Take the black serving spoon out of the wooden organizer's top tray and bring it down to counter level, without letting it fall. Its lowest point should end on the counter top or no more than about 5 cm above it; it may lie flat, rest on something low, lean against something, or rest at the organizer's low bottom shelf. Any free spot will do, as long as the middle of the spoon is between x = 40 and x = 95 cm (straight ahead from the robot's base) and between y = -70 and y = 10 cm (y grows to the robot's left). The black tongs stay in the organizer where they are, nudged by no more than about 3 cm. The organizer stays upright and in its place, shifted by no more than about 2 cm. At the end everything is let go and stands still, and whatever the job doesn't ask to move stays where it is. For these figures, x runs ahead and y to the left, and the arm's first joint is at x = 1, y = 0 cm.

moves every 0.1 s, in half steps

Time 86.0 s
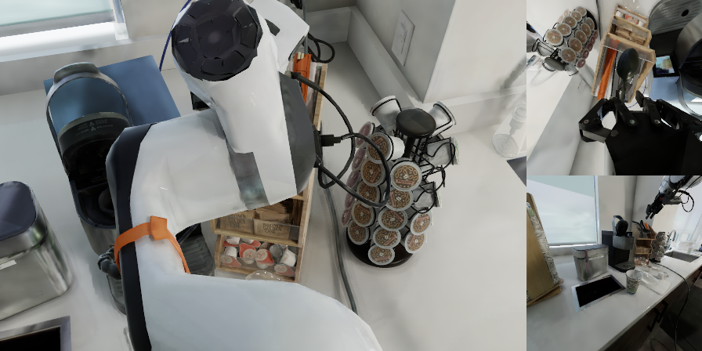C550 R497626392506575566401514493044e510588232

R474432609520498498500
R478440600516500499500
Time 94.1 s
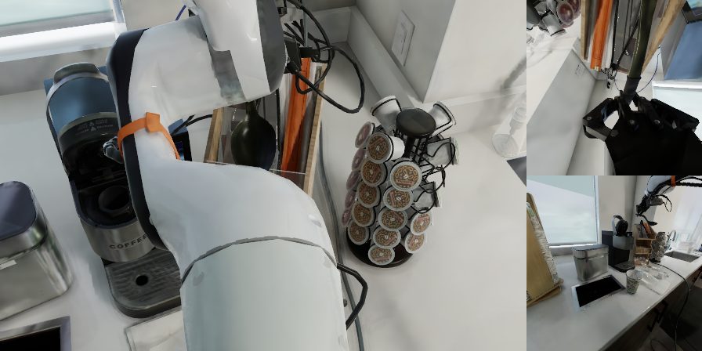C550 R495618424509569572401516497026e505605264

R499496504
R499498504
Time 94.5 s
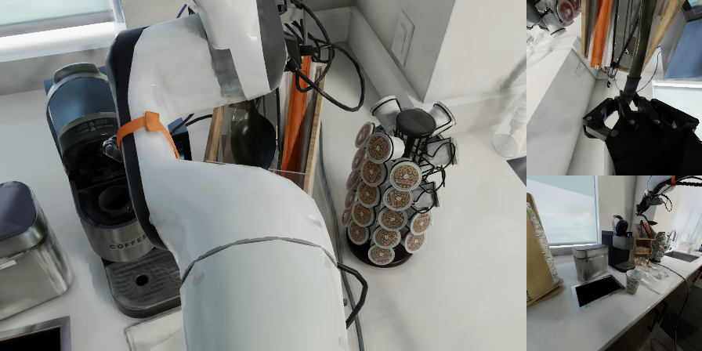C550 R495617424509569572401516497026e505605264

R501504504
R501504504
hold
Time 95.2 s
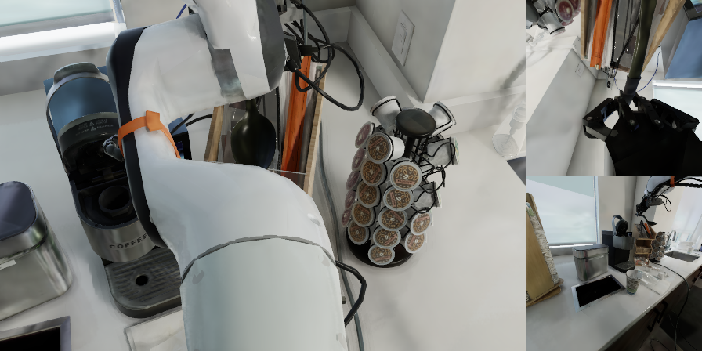C550 R495617425509569572401516498026e505606265

hold
hold
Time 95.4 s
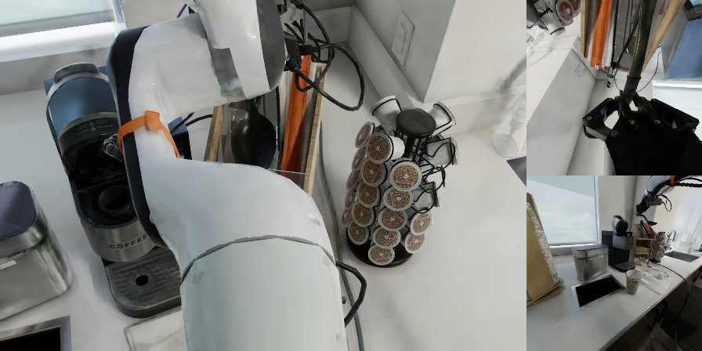C550 R495617425510569572401516498026e505606264

hold
R509500476
R518500452
R529500426
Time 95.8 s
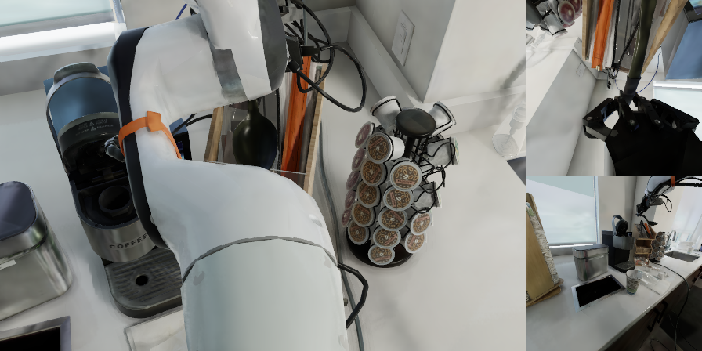C550 R496617424510569572401516498026e505604263

R536500404
R542502388
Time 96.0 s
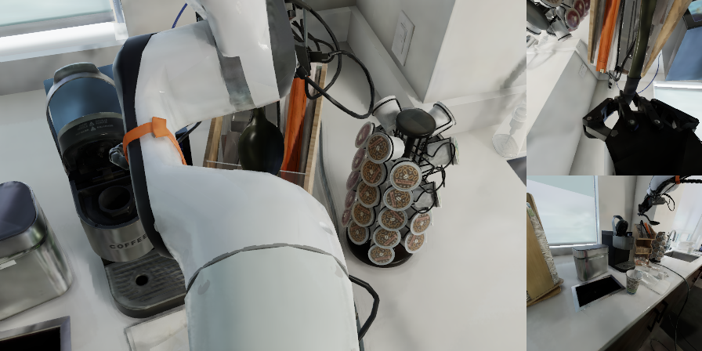C550 R499617420510569572401516498026e506601258

R543506379
R544512375499500503490
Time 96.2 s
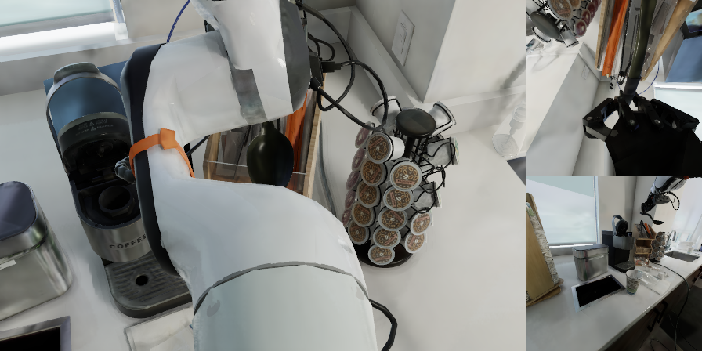C550 R502616414510569572401516499026e508596252

R544518375497502503490
R544522376497504503490
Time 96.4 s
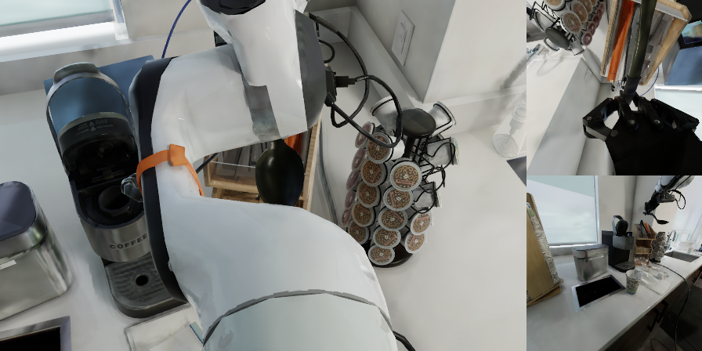C550 R506616407511570570401515500026e509592245

R545522378497508505490
R546524382497510505490
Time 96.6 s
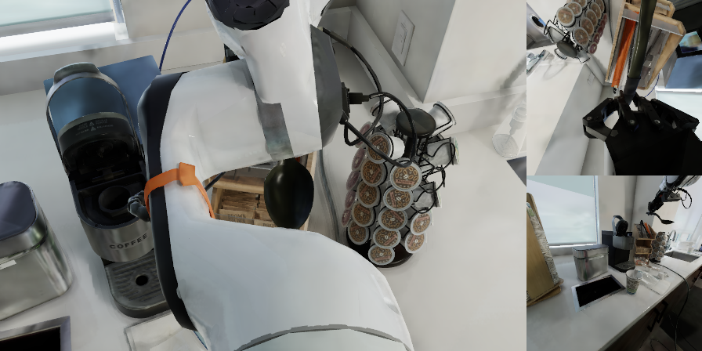C550 R510617400512571569401514502026e510590238

R547524386497512505490
R549526390498512507490
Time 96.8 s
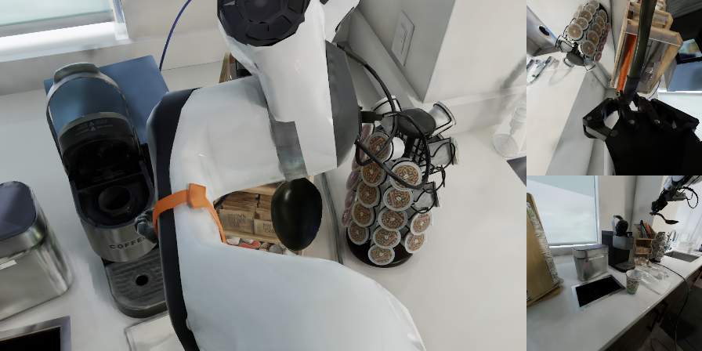C550 R514618394513572568401513505026e512588232

R552528393496514508490
R555530396496514508490
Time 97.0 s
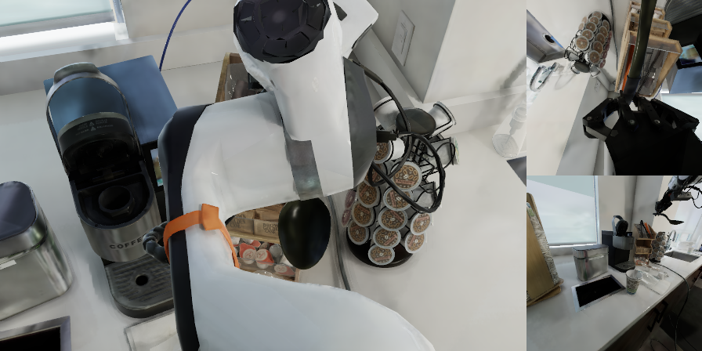C550 R517619389514573566401512508026e512587228

R556532400496516506490
R557536404496516506490
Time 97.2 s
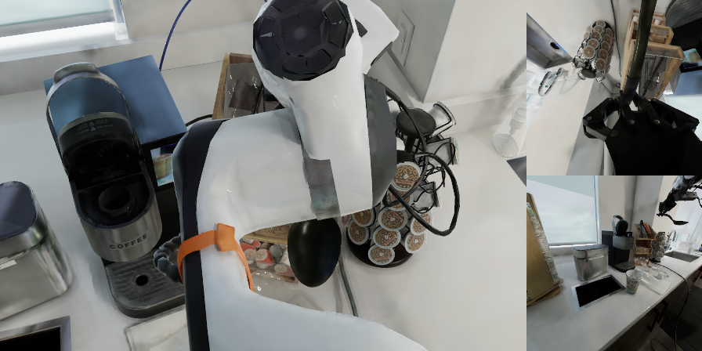C550 R523621383516575565401510513026e514586223

R558538406494518506490
R562542411494518508490
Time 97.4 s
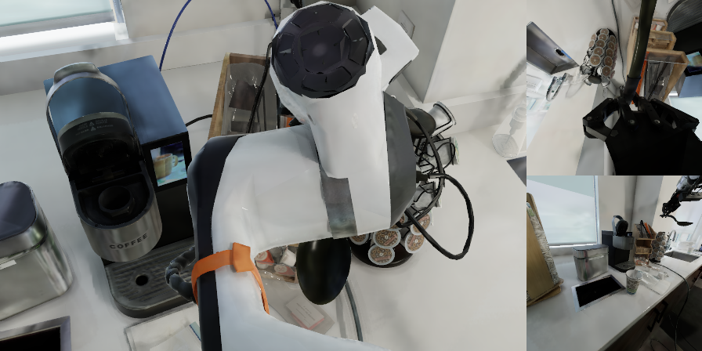C550 R528623378518576563402509517026e514585219

R563544415494518508490
R567548422494518508490
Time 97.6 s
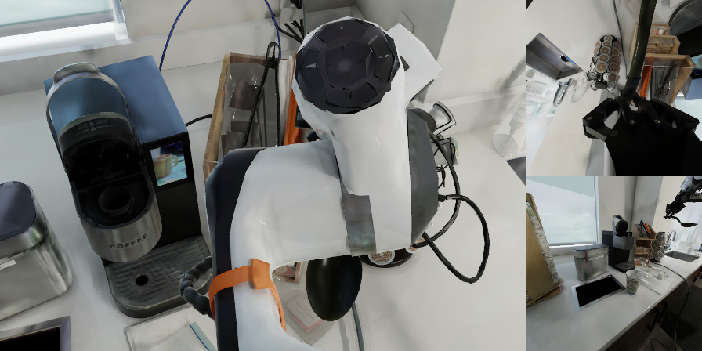C550 R533626373519577560403507522026e515585216

R566550426492518507490
R567552434492520507490
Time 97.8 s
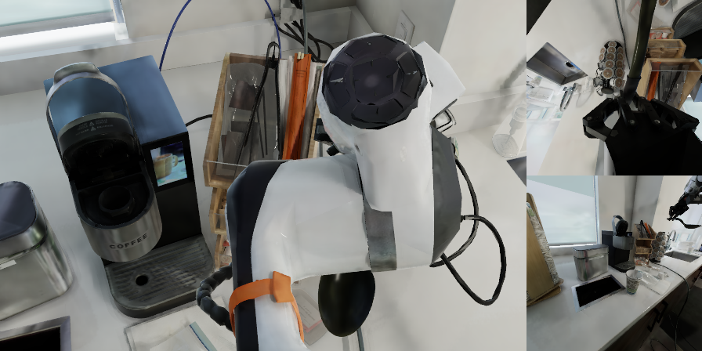C550 R538629370520579558403507525026e516585214

R565554441492520509490
R566556451494520508490
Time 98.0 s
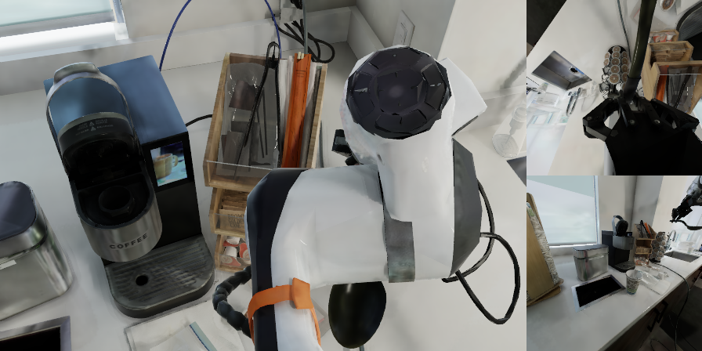C550 R545633366522581555405505531026e516585213

R568558457494520508490
R567558466494520508490
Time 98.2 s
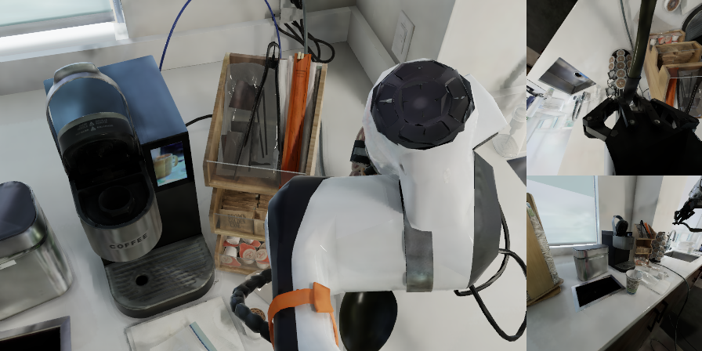C550 R551637364524582552407504536026e517585213

R565560475494520508490
R565564485492520509490
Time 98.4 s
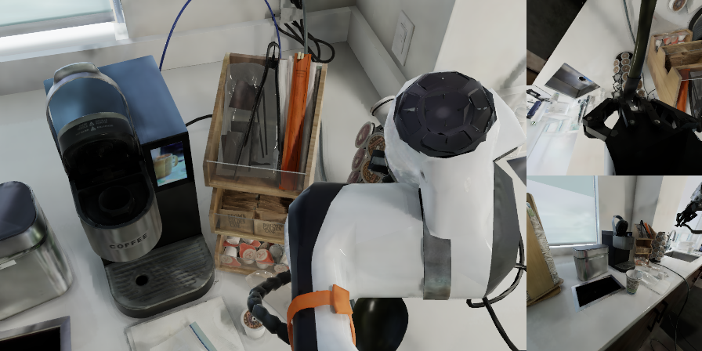C550 R557641362525583549409504541026e517585214

R565566494492520509490
R565568500492520509490
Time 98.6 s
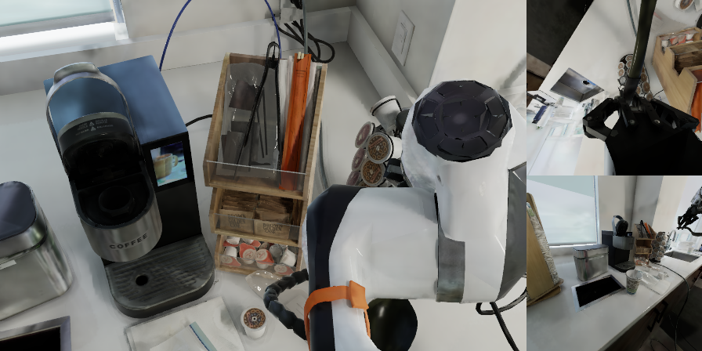C550 R562645361526585545411503545026e517585216

R567566506495520510490
R566564510495520510490
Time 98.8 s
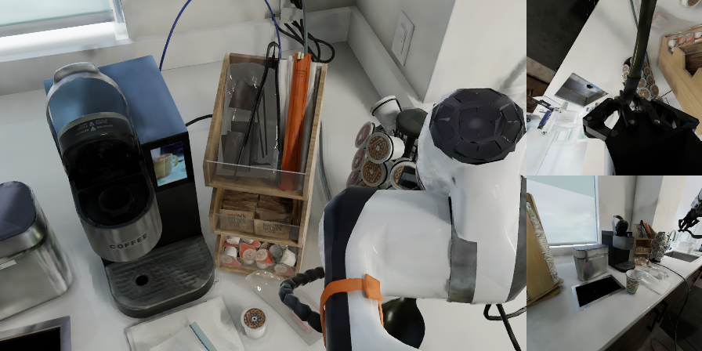C550 R566649360527586543413503548026e518585218

R568564514495520510490
R566564516497520509490
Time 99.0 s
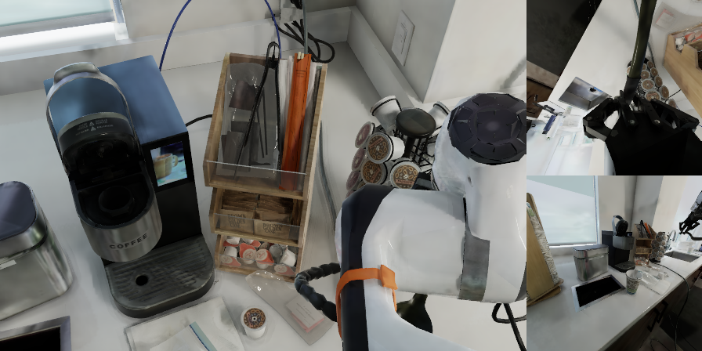C550 R573655360527588539416502554026e519586223

R567564518497520509490
R565566519497520509490
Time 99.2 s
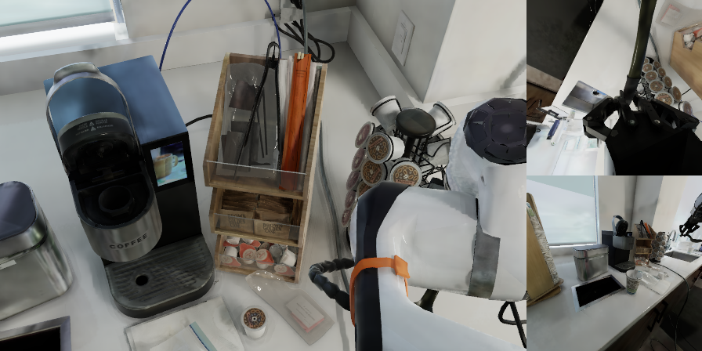C550 R578660361527589535418502558026e520587227

R566566521497518509490
R564568521498518507490
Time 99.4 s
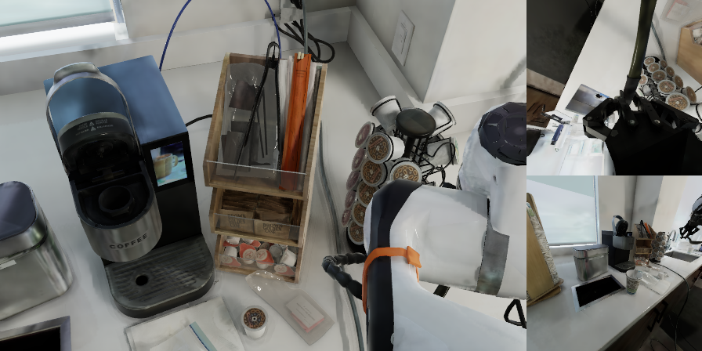C550 R583665361527591532421502562026e521588231

R564570521498518507490
R562572524498518507490
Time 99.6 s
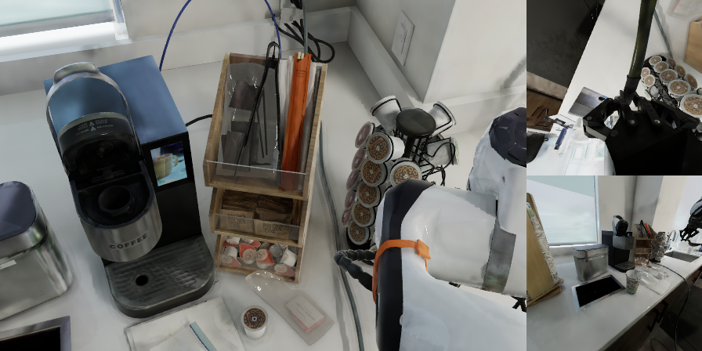C550 R588670362527592529424502565026e522589236

R560574525498516507490
R559576527500516506490
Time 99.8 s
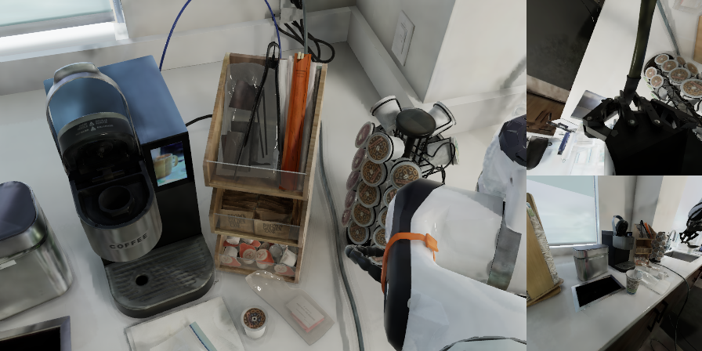C550 R592676362527593527427502568026e523591241

R557578528500516506490
R555582528500514506490
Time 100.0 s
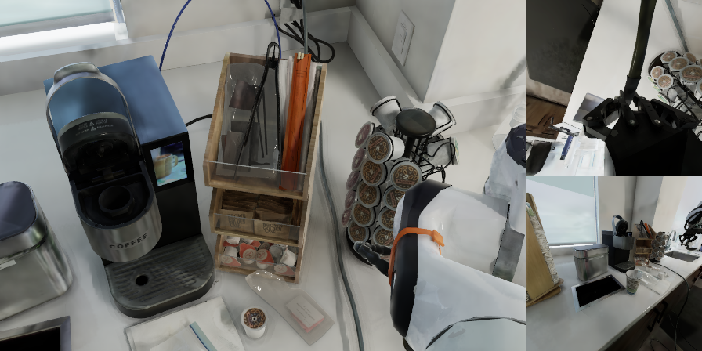C550 R596680363527593525429502570026e524593244

R553582529500514506490
R548584531501510504490
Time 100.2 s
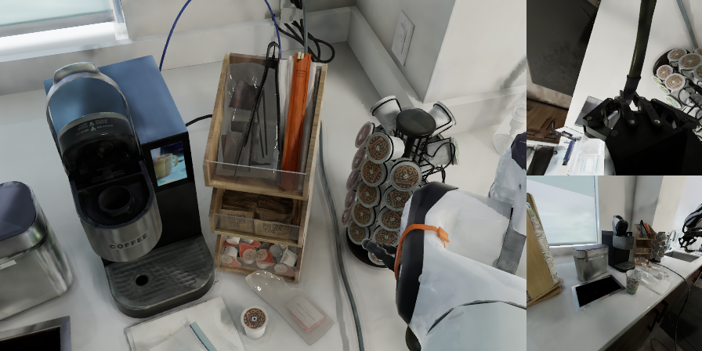C550 R600688364526594522432502573026e526597250

R543586530503508503490
R538590532504504501490
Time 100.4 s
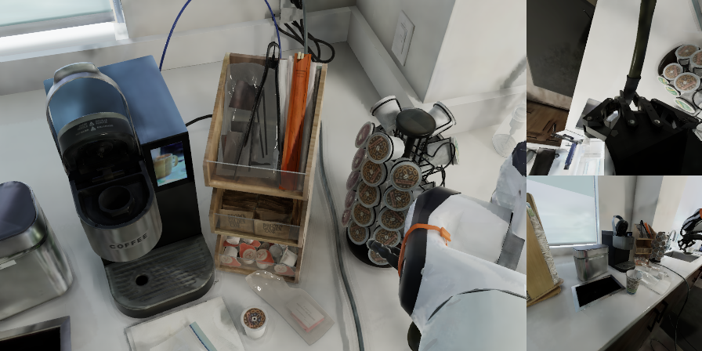C550 R603694366526594521433502574026e527600255

R535590531
R531592530
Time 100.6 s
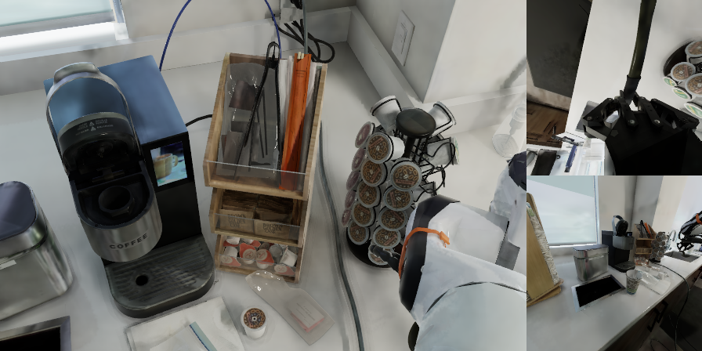C550 R606701367527594521434502575026e528603259

R528592529
R526592527
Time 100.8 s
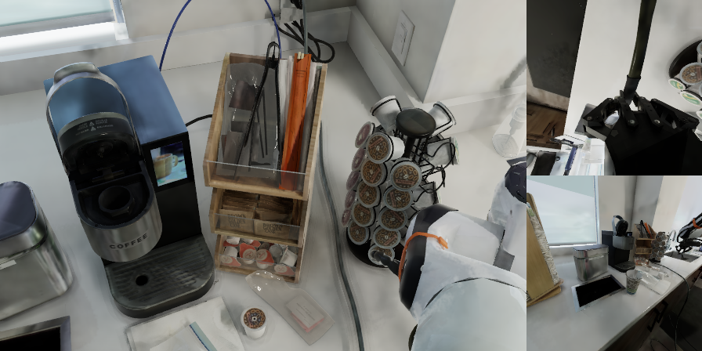C550 R608708368527594520434503575026e530606262

R525592526
R523590524505498503490
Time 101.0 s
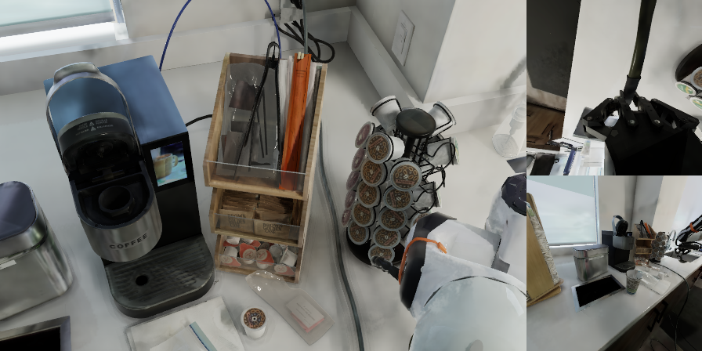C550 R609715369527594520434503575026e531609265

R517582522505498503490
R514566518505498503490
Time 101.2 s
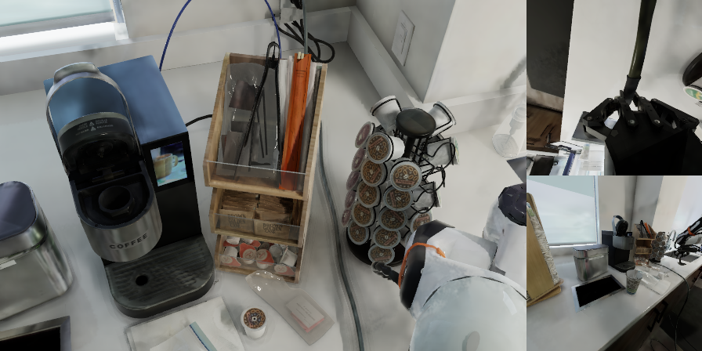C550 R611721370527594520434503575026e533613268

R510554518505498503490
R507544515507498502490
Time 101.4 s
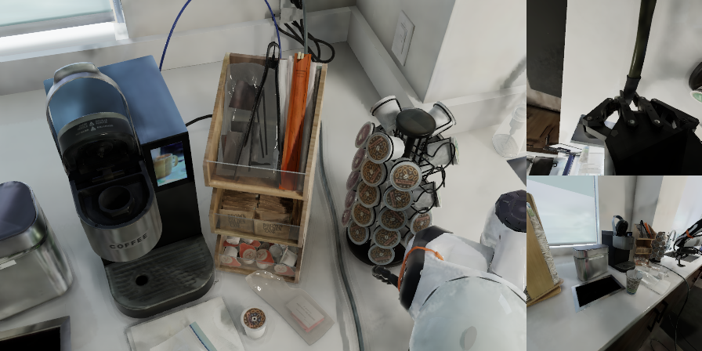C550 R611725371527594520434503575026e534615270

R504536513507498502490
R503532510507498502490
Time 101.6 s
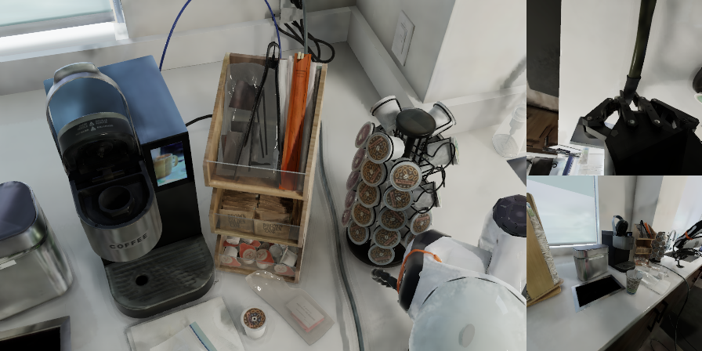C550 R612728371527594520435503576026e534617271

R503526510505498503490
R502518508505498503490
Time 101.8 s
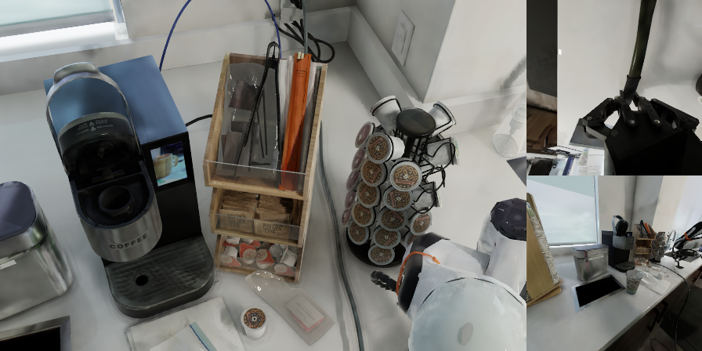C550 R612730371527594520435503575026e535618272

R501516508506498504490
R501516508508498504490
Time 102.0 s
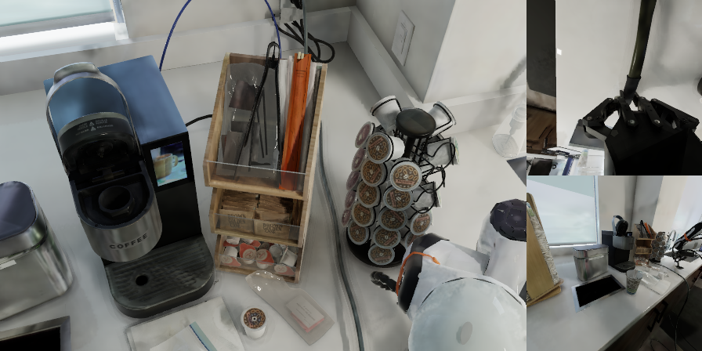C550 R612731372527594520435503576026e535619272

R500518506507498502490
R500520506507498502490
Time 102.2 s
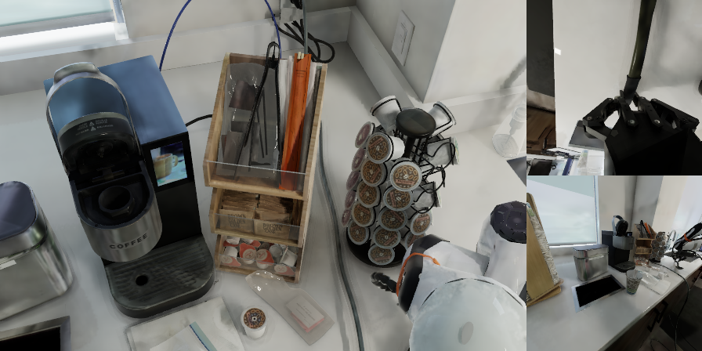C550 R612732372527594520434503575026e535619273

R499516504505498503490
R499512504505498503490
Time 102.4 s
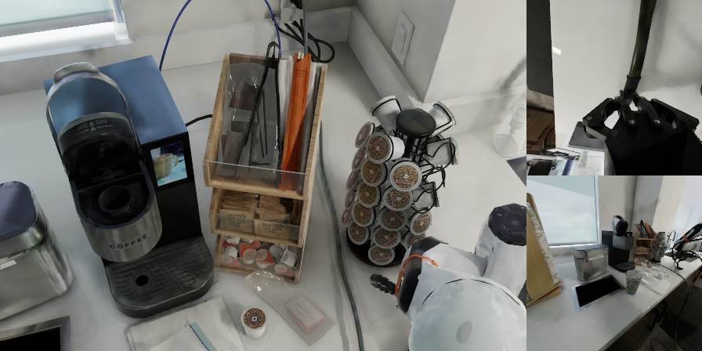C550 R612733372527594520434503575026e535620273

R499506504505498503490
R499502504507498502490
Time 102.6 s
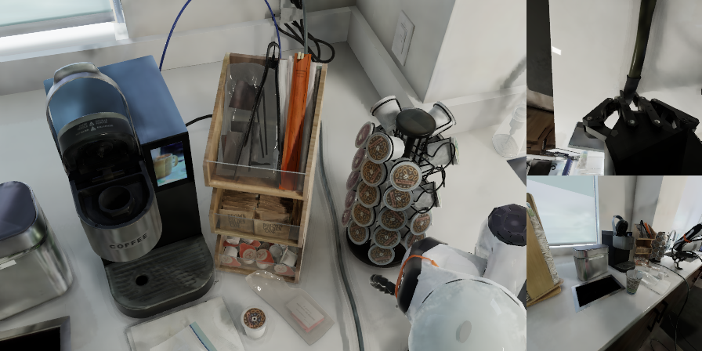C550 R612733372527594520434503575026e535620273

R499502504507498502490
R499502504505498503490
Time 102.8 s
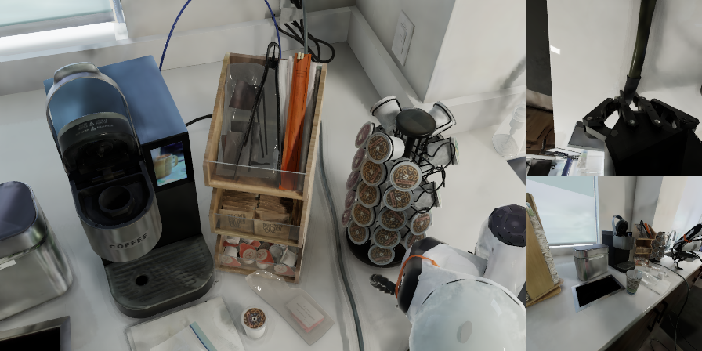C550 R612733372527594521434502575026e536620273

hold
hold
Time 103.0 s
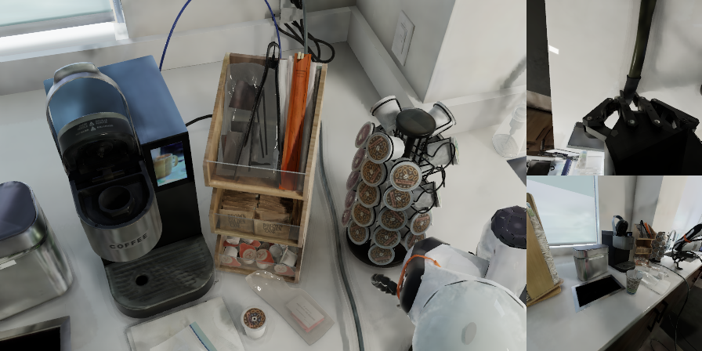C550 R612734372526594522434501575026e536620273

hold
hold
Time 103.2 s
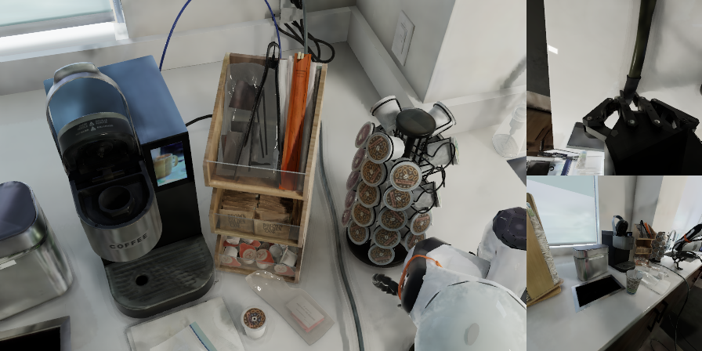C550 R612734373526594522434501575026e536620273

R495500497
R497500497
R497500497
hold
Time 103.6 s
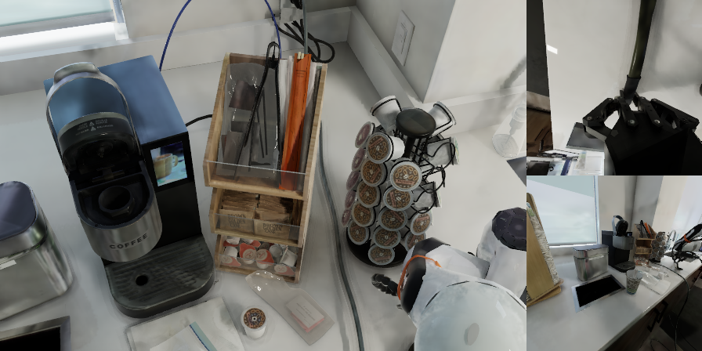C550 R612734373526594522434501575026e536620273

R499498496500500500531
R499498498500500500531
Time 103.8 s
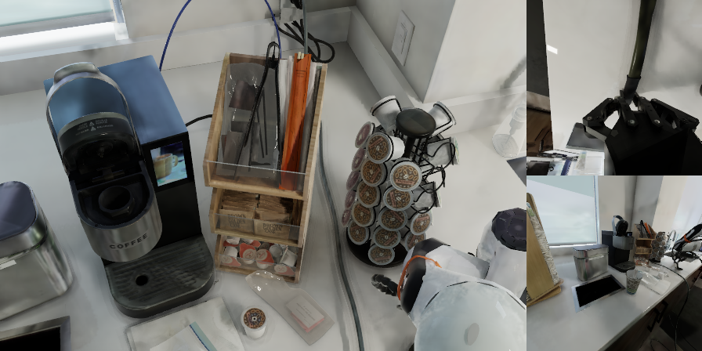C550 R612734373526594522434501575026e536620273

R499496498500500500531
R499496498500500500522
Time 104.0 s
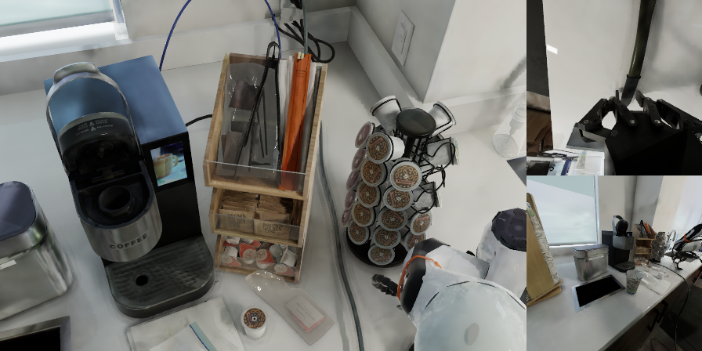C550 R612734373526594522434500575050e536620273

R494486496500500500512
R491474492
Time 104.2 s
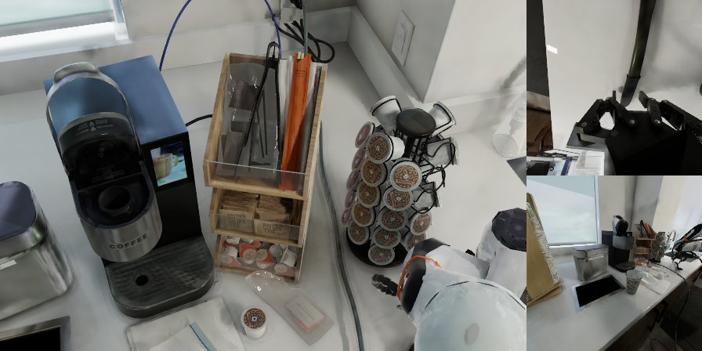C550 R612734373526594523434500575057e536620273

R485454486
R479438480
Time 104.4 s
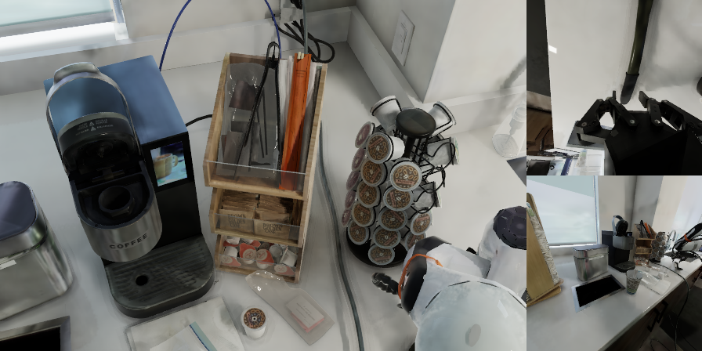C550 R612731373526594524434500575057e536619272

R469420468
R462408460
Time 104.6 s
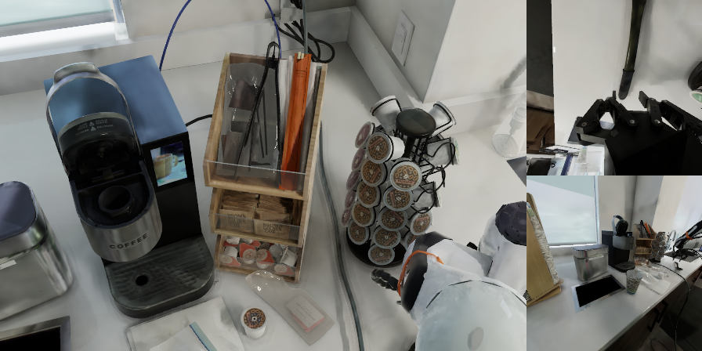C550 R610726373526593525434498575057e535615269

R457404451
R455404445494500500500
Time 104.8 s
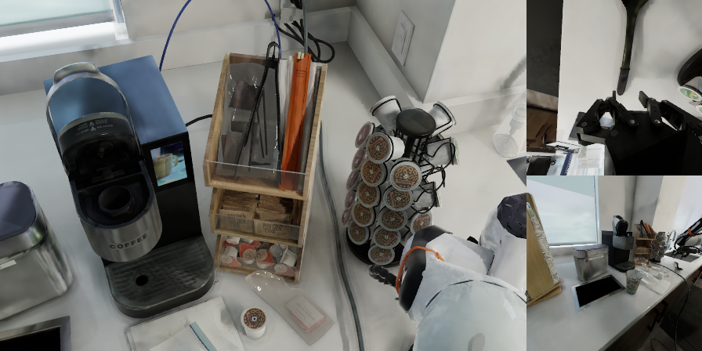C550 R609721372526593526433498574057e533612267

R459416446494502500500
R462428447494504502500
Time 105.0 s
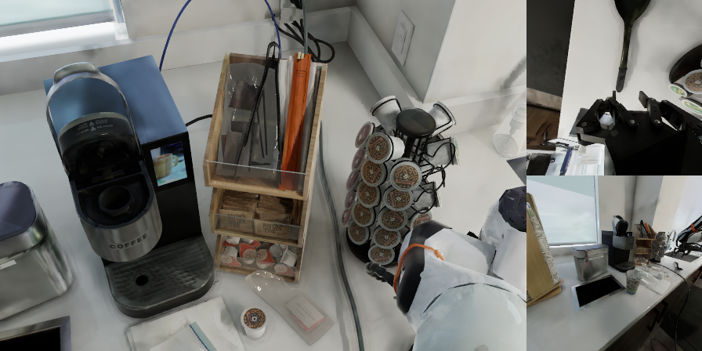C550 R605712369526593526432498573057e530606262

R471446455494504502500
R477460461494506500500
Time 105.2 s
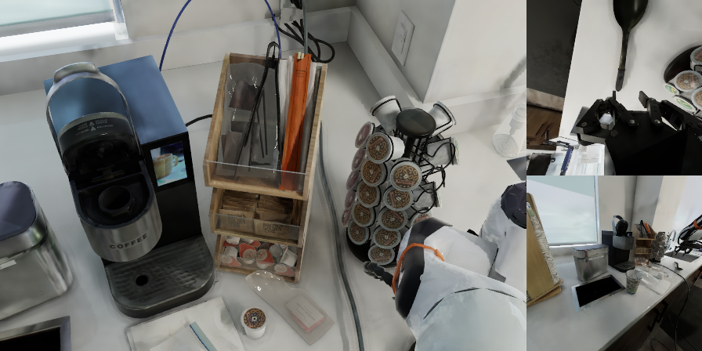C550 R603708367525593526432498573057e529603259

R486476469494506500500
R492488475494506500500
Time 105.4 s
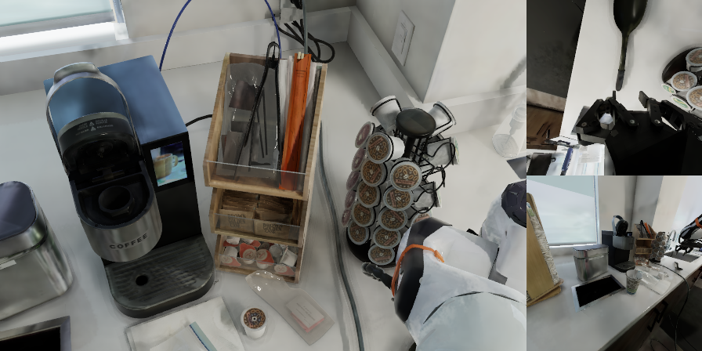C550 R602706366525593526432498573057e528602257

R496496480494506500500
R499498484493506498500
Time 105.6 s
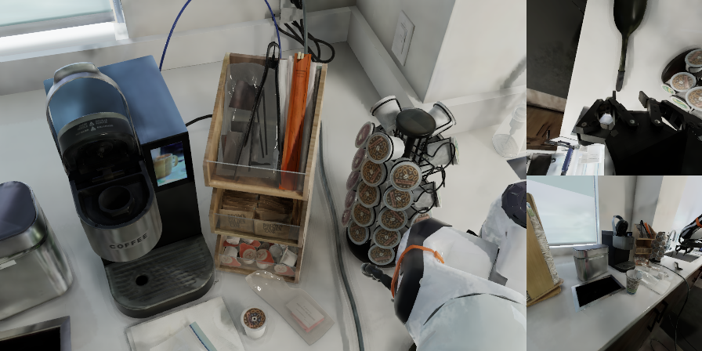C550 R602706365525593526432498573057e528601257

R500496485493504498500
R500494487493504498500
